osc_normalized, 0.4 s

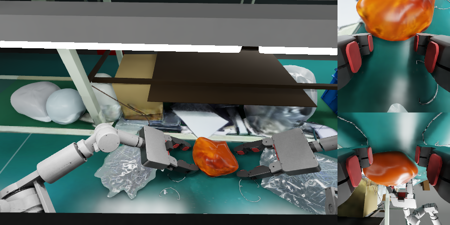R 511 -348 29, 12 71 -69, -99 16 0, 106. L 538 -105 27, 13 -75 -64, -99 -16 -1, 106. Base. Head 0 46. Camera 137 1 774, 69 0 -72, 1 -100 0

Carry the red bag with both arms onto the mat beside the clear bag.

[0.000, 0.000, -0.010, 0.000, 0.000, 0.000, -1.00, 0.000, -0.005, 0.001, -0.005, 0.004, 0.003, -1.00, 0.000, 0.000, 0.000, 0.000, 0.000]
